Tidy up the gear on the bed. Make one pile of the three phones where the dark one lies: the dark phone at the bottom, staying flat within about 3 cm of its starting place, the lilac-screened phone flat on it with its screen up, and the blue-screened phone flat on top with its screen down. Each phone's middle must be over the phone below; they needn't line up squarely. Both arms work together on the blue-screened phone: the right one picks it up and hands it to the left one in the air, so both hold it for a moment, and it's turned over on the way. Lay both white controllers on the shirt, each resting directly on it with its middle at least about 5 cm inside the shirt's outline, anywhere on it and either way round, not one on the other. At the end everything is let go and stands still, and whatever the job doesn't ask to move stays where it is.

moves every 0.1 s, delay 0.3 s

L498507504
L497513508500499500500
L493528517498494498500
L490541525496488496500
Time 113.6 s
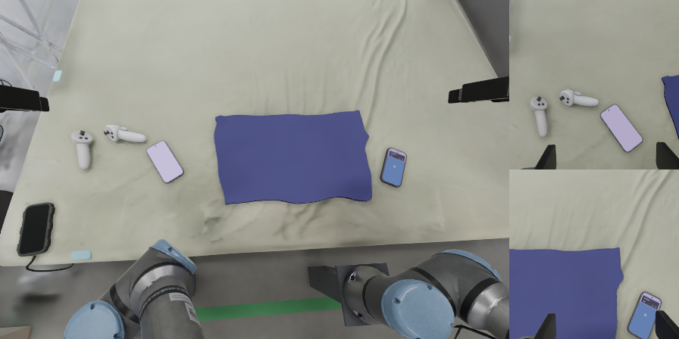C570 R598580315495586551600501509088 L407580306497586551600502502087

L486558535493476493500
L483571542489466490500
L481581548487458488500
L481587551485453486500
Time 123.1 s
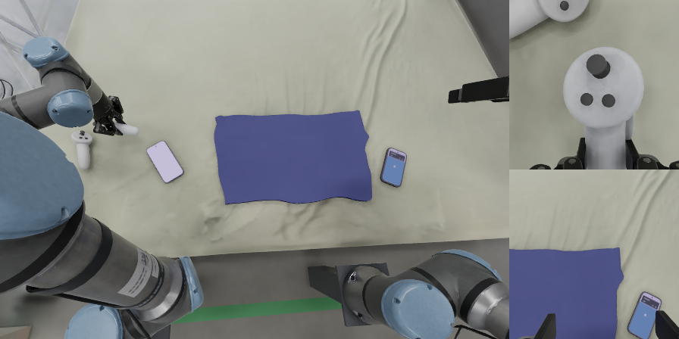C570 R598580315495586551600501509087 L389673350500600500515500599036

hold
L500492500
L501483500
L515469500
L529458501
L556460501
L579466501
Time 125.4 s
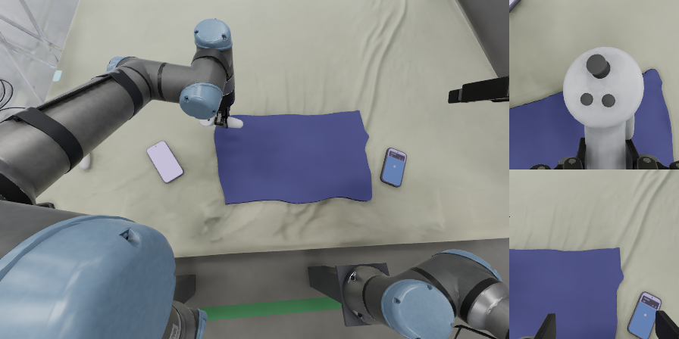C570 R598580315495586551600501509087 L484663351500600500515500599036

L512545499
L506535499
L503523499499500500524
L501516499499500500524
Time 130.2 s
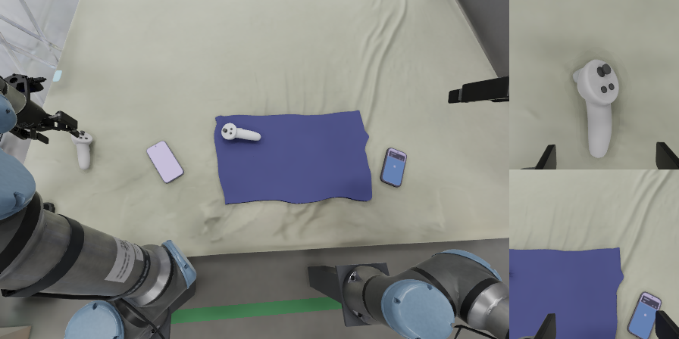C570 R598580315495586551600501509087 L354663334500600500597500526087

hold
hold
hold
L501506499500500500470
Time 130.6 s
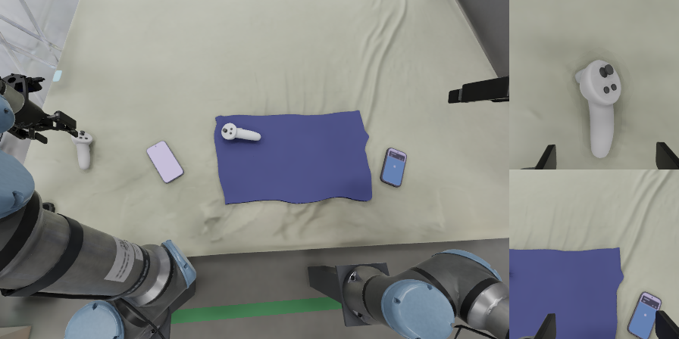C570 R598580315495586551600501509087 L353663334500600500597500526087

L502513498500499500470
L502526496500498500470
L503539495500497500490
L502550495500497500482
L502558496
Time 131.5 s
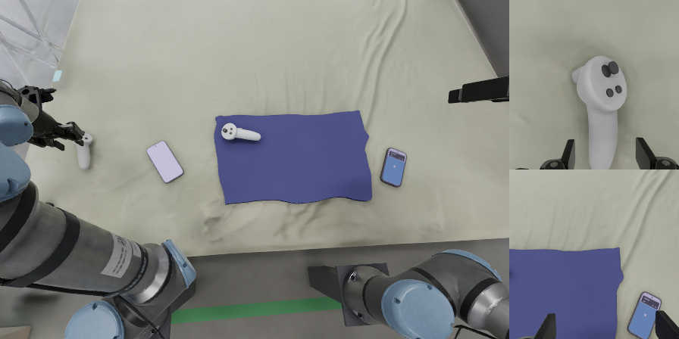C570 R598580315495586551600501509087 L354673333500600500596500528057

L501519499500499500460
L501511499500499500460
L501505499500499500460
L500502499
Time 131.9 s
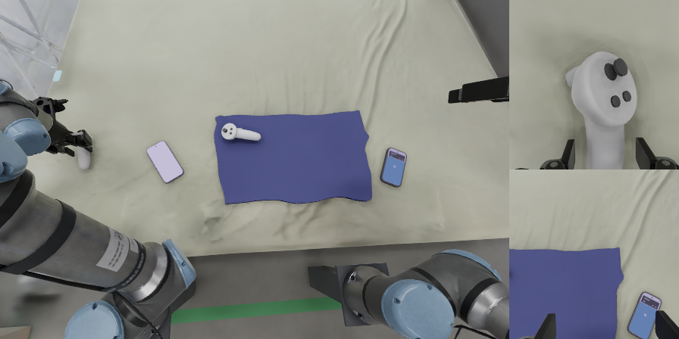C570 R598580315495586551600501509087 L354685333500600500596500528057

L500500499500500500460
L500499499500500500463
L500498499500500500463
L500496499500500500463
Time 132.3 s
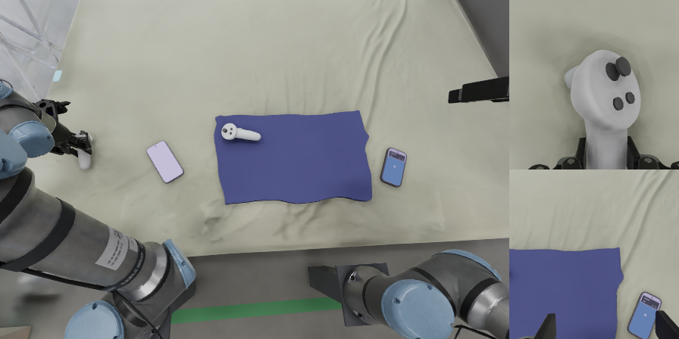C570 R598580315495586551600501509087 L354687333500600500596500529037

L501490499
L500484500
L500473500
L500463501
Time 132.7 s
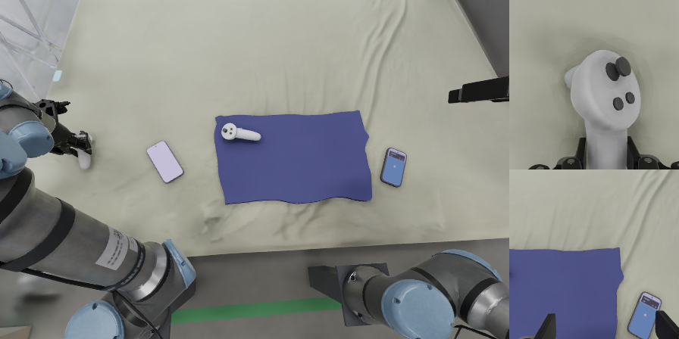C570 R598580315495586551600501509087 L354687333500600500596500529037

L500462501
L500462501
L500472500
L500481500
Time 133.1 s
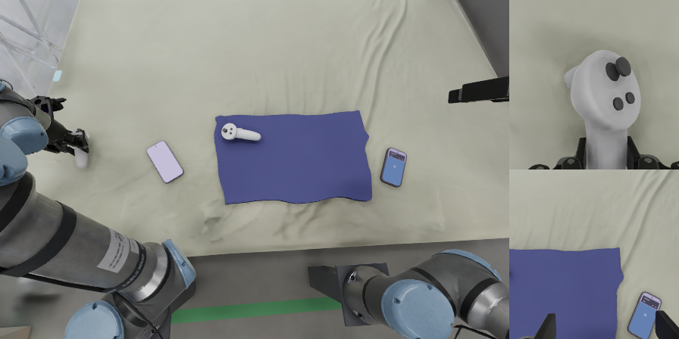C570 R598580315495586551600501509087 L354681333500600500596500529037

L500489500
L500494500
L500496501
L500498501
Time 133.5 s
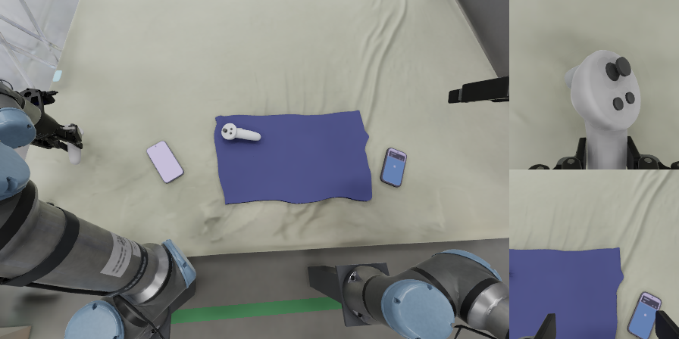C570 R598580315495586551600501509087 L354674333500600500596500529037

hold
hold
hold
hold
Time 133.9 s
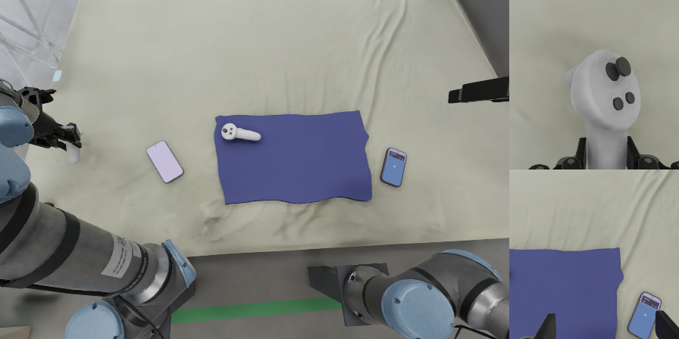C570 R598580315495586551600501509087 L354673333500600500596500529037

L500492500
L501484500
L513471498
L525460497
L550461494
L571465492
L590477489
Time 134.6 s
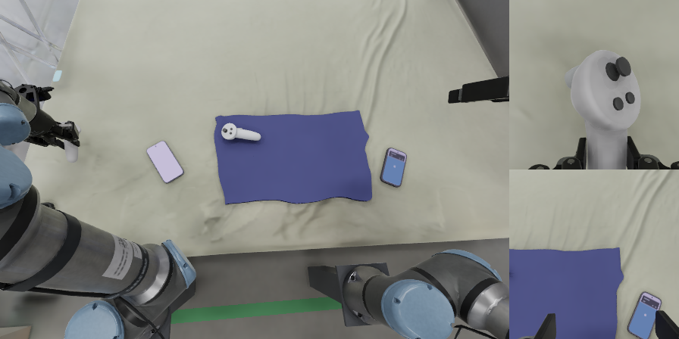C570 R598580315495586551600501509087 L355670333500600500596500529037

L601486487
L608493486
L611497485
L612500485
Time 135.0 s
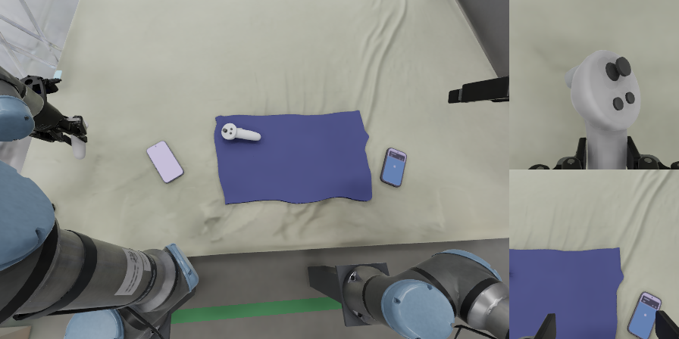C570 R598580315495586551600501509087 L370661331500600500596500529037

L612501485
L612501485
L612501485
L612501485
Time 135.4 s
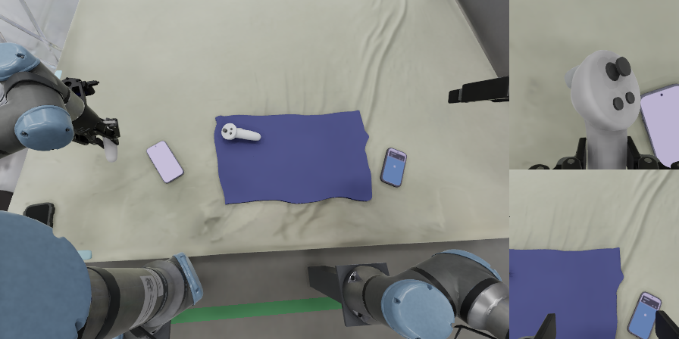C570 R598580315495586551600501509087 L396659328500600500596500529037

L612501485
L612501485
L613501485
L613501485
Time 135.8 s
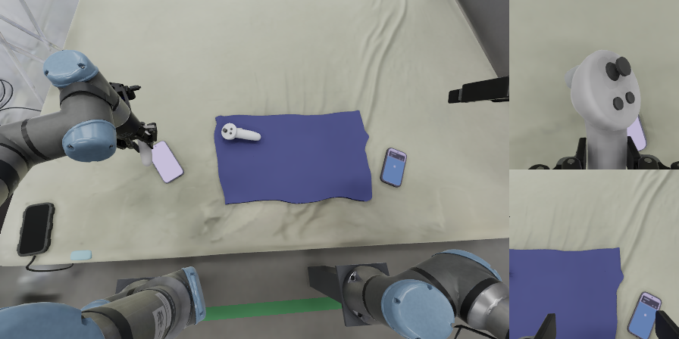C570 R598580315495586551600501509087 L423659325500600500596500529037

L613501485
L613501486
L612501486
L612501486
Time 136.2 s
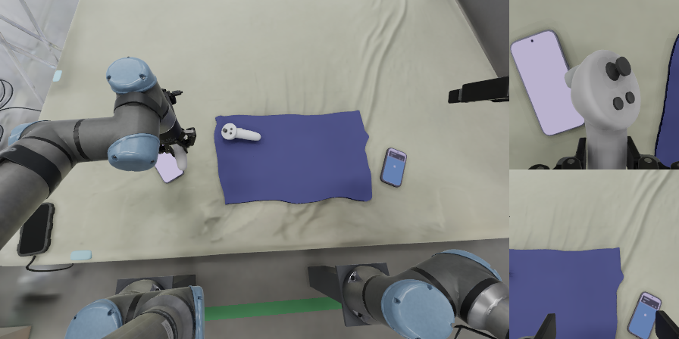C570 R598580315495586551600501509087 L450659322500600500596500529037

L613501486
L612505485
L612508485
L605524486
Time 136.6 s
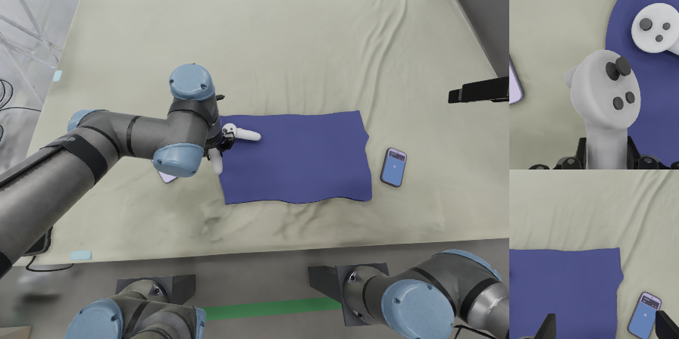C570 R598580315495586551600501509087 L477659319500600500596500529037

L597540487
L575554490
L555564492
L534560495
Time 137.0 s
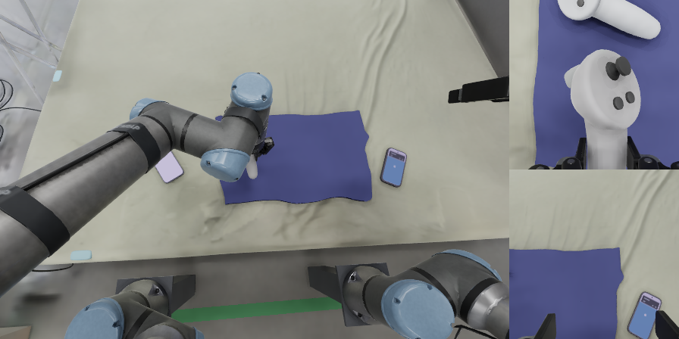C570 R598580315495586551600501509087 L504661316500600500596500529037

L519553497
L509542497
L504531498
L501521498499500500523
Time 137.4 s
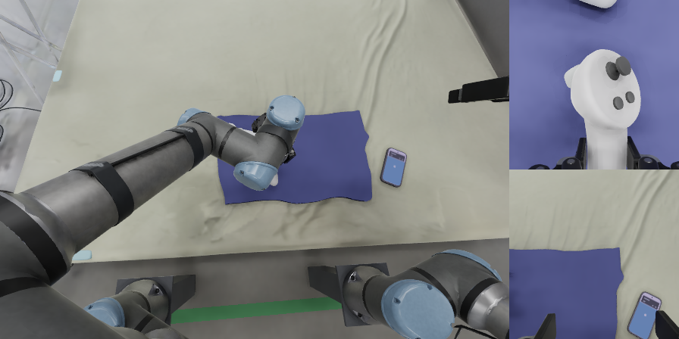C570 R598580315495586551600501509087 L519674314500600500596500529037

L500514498499500500523
L500509498499500500523
L500506499500500500523
L500504499500500501521
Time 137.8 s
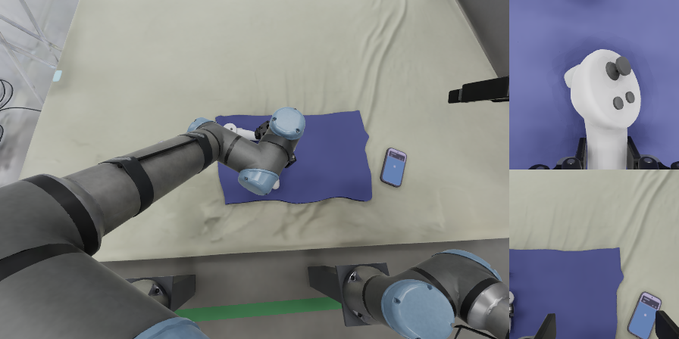C570 R598580315495586551600501509087 L521682314500600500596500529037

L499504499
L499503499
L499502499
hold
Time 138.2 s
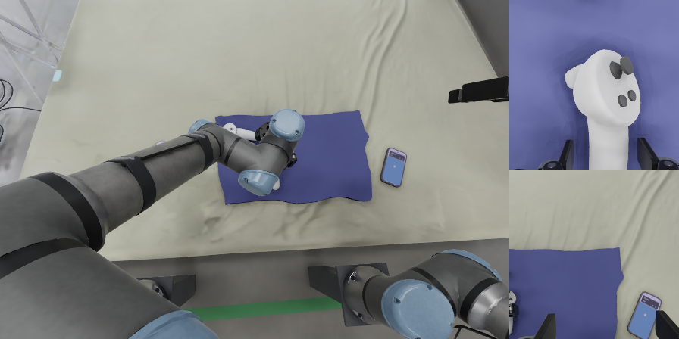C570 R598580315495586551600501509087 L521683314500600500596500529060

hold
hold
hold
R503506501 L500491500500500499528
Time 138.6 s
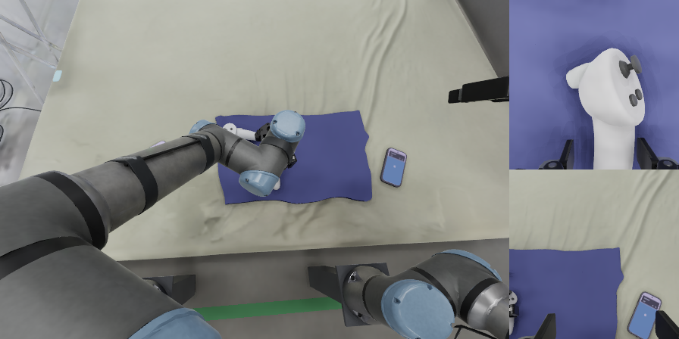C570 R598580315495586551600501509087 L521684314499600500596501529059

R506513501 L500483500500500499528
R512527503498502500500 L496464501500500499528
R518540504497503501500 L491447502500500499528
R526557505492507501500 L470437505500499500517
R532570506489510502500 L450433506500497500500
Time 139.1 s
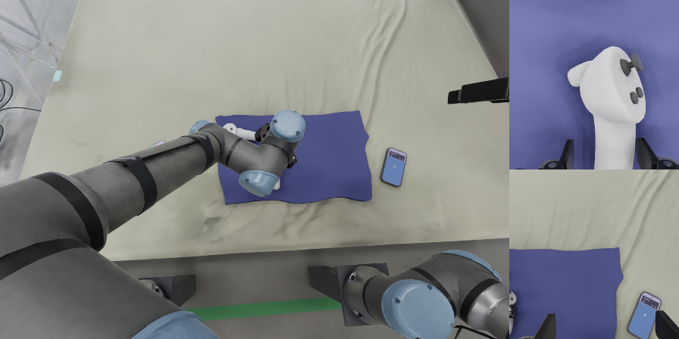C570 R598580315495586551600501509087 L521684313499600500596501529059

R537581507485513502500 L427446509500494500500
R540588507483515502500 L410460510500492500500
R542592507482517503500 L397476510500490500500
R543594507481517503500 L391486510501489500500
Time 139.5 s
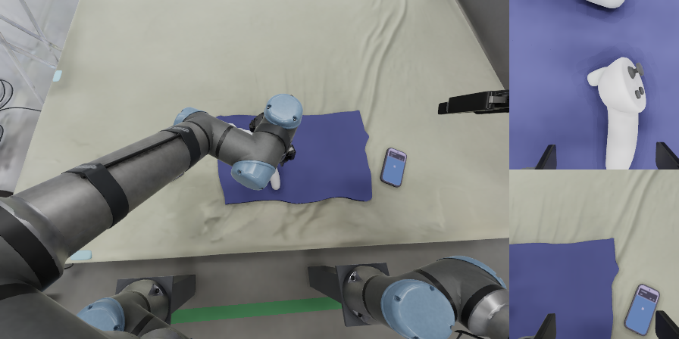C570 R604593316496588547600502504087 L515670314500600499595501530087

R543595507481518503500 L388492510501488500500
R543596507480518503500 L386496510501488500500
R543596507480518503500 L386497510501487500500
R544596506480518503500 L385498510500487500500
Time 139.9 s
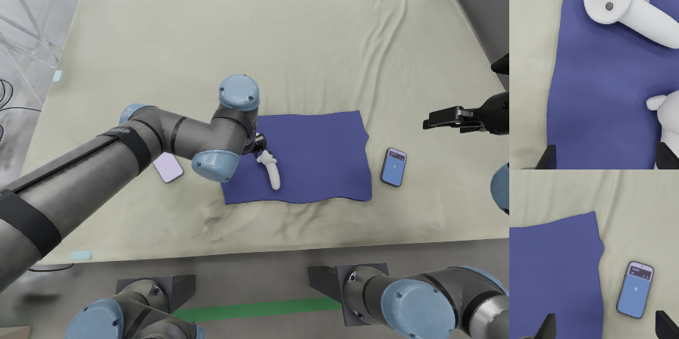C570 R614614318500594533599504490087 L491663317500600499593501537087

R542595506481518503500 L385500510500487500500
R541595506481517503500 L385502510500488500500
R536588505484514503500 L394511509500489500500
R531582504487512502500 L402519509501491500500
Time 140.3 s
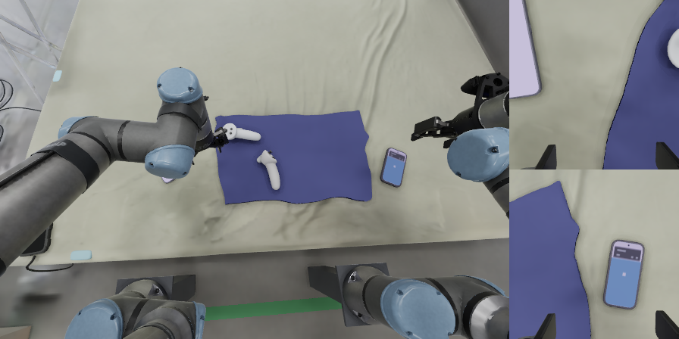C570 R624637320501599517597503475087 L464662320500600500588501547087

R523568503492508501500 L426527507501493500500
R516556502495505501500 L446533505501496500500
R510541501497503500500 L467530503
R506529500 L481525501
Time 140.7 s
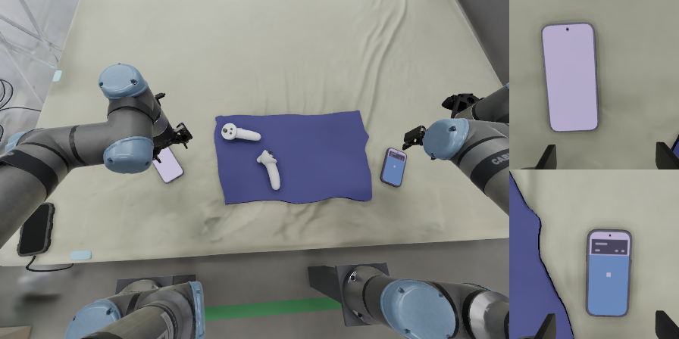C570 R633659322500600503593501463087 L438664322500600499584501555087

R503518500 L490516501
R502511499 L495510500
R501506499 L498505500
R501503499 L499502501
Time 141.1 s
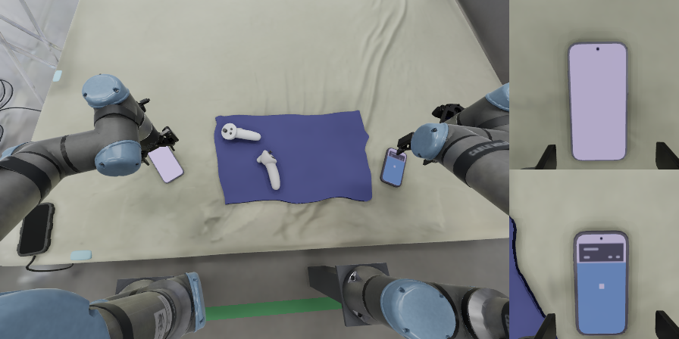C570 R636669322500600500591500460087 L428671323500600500582500557087

hold
hold
hold
R501507503 L498505503
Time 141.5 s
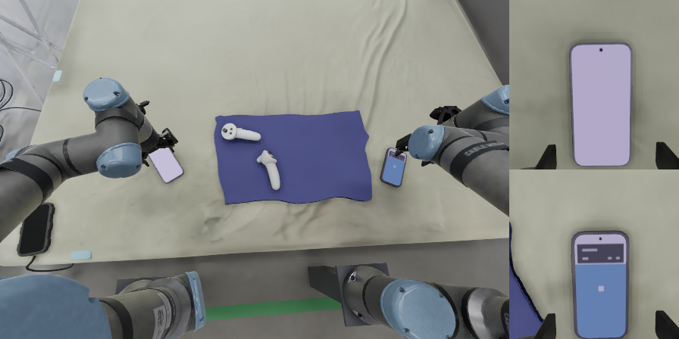C570 R636671322500600500591500459087 L427673323500600500582500557087

R502513505 L496511506
R503526510 L493523509
R505537513 L491533512
R505542513 L491538511
R504544511 L493540509
R503539508 L495536506
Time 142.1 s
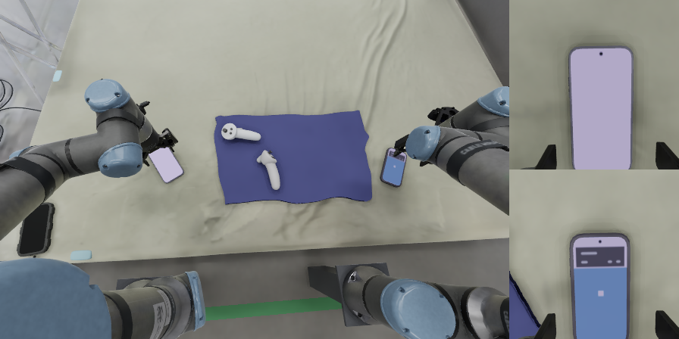C570 R637675323500600500591500459087 L426676324500600500582500557087

R502534505 L497531504
R501527503 L499525502
R500521502 L499520500
R500516501 L500515500
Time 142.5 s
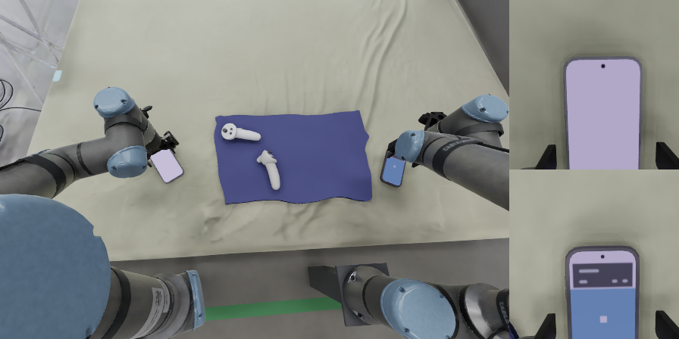C570 R638685326500600500591500459087 L425685327500600500582500557087

R500512500 L500512499
R500508500500499500460 L500507499499500500460
R500504500500499500460 L500504499499500500460
R500501500500500500460 L500501499500500500460
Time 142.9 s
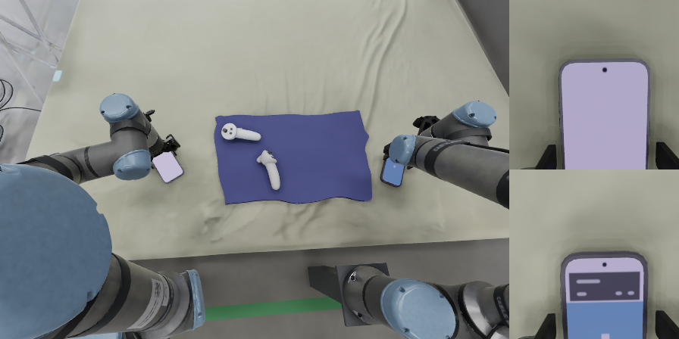C570 R638690327500600500591500459087 L424690327500600500582500557087

hold
R500499500500500501468 L500499500500500500466
R500498500500500501468 L500498500500500500466
R500494500500500501468 L500494500500500500466
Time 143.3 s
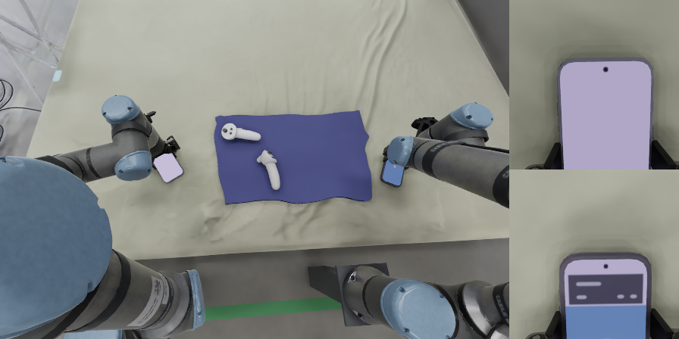C570 R638692326500600500591499459076 L424691327500600500582500557078

R499490500 L500490500
R499481501 L500481500
R499473502 L500474501
R499471502 L500472501
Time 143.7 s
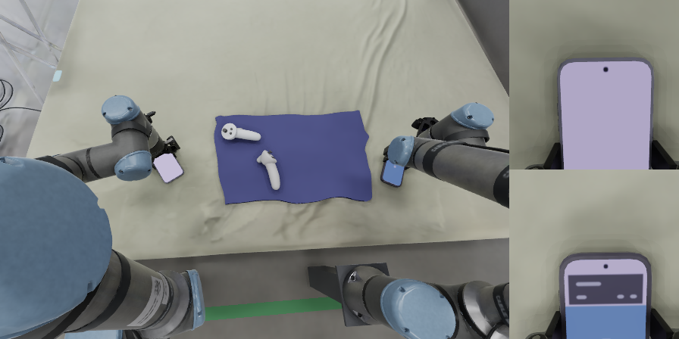C570 R638692326500600499591500459076 L424691327500600500582500557078

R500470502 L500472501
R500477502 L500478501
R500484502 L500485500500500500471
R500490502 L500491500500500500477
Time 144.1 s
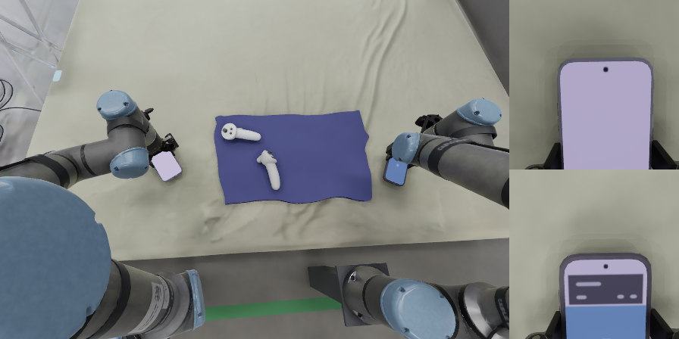C570 R638687326500600499591500459076 L424686327500600500582500557075

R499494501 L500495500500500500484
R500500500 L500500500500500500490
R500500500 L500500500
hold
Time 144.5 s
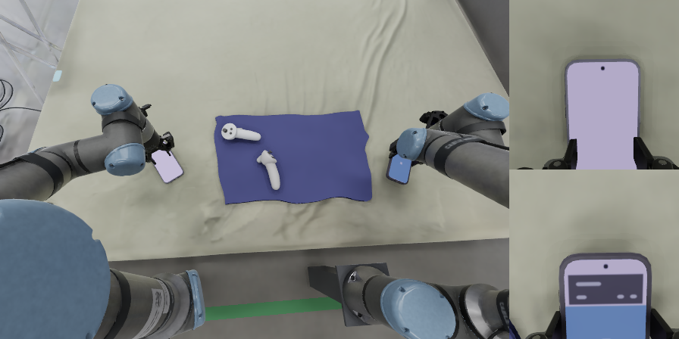C570 R638683326500600499591500459076 L424682327500600500582500557050

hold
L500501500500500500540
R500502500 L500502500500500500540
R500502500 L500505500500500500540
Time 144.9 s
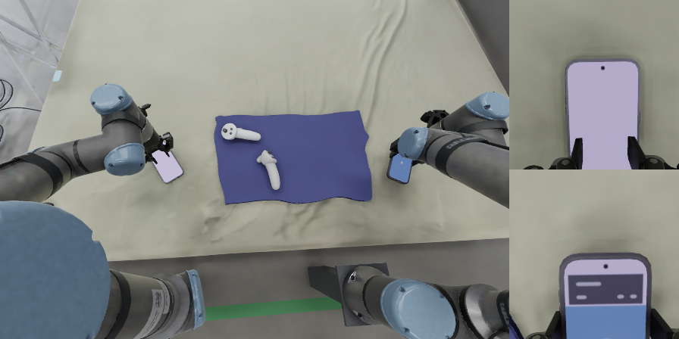C570 R638682326500600500591500459076 L424682327500600500582500557044

R500502500 L500507499500500500540
R500502499 L500512499500500499532
R500502499 L500515499500500499516
L500518499
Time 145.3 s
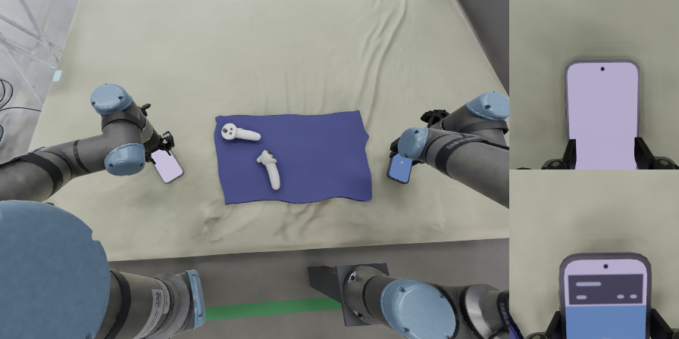C570 R638682327500600500591500459076 L424682327500600500582500557063

L500520499
L501520499
L501518499
L501515499
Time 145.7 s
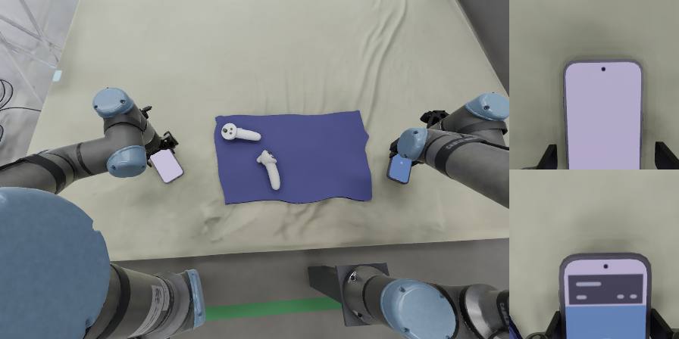C570 R638682326500600500591500459076 L424685327500600500582500557087

L501513499
L500509499
L500506499
L500504499
